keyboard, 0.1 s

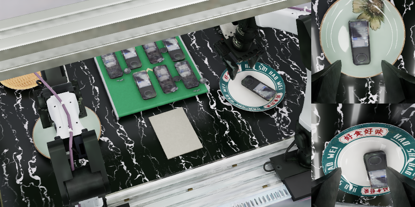R 259 1125 991, -9 98 18, 83 -2 56, 68. L -254 1081 772, -19 83 53, 94 0 34, 64. Camera 1198, 0 80 61, 100 0 0

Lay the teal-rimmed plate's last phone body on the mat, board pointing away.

R> d11 f4 s2 k1 q1 l1
